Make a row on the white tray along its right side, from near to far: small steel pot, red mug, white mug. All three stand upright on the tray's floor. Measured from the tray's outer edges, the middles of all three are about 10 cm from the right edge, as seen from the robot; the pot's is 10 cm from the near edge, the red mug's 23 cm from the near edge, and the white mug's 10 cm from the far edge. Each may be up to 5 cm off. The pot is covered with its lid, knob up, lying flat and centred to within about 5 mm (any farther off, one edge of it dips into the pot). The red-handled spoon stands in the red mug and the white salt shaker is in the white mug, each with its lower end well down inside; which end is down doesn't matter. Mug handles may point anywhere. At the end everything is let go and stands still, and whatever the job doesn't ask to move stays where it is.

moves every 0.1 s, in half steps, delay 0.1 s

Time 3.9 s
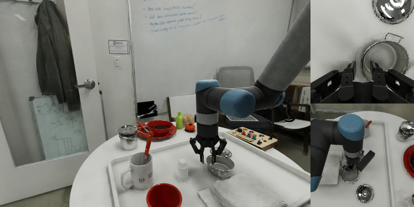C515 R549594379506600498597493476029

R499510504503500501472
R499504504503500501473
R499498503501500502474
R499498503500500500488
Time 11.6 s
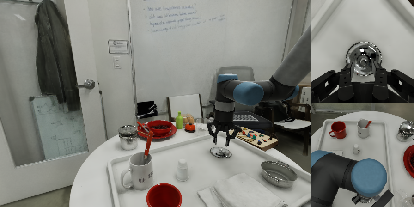C515 R573591407500600500591500459037

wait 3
R500510500
R499518498
R500524500500500500494
R500522500500500500494
R500520500500500500491
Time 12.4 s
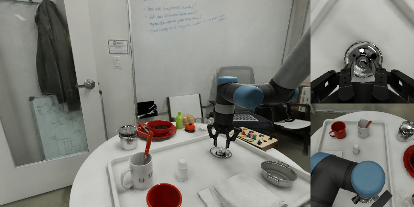C515 R573594406500600500591500459034

R500516500
R501510502500500500469
R501504502500500500472
R499498504500500500472
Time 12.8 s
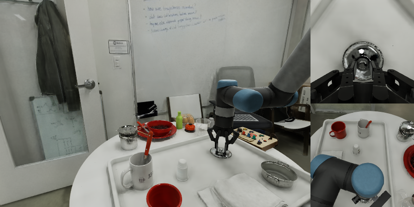C515 R574597406500600500591500459021

R499498503502500499485
R501498502502500499485
R500498500500500500485
R500484500
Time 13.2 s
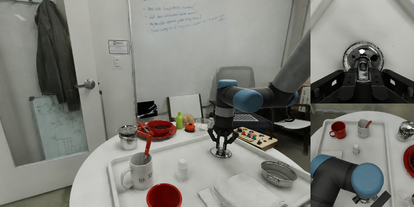C515 R574597406500600500591500459015

R498474501
R508446491502502499490
R516430483502504499490
R529420466502508499490
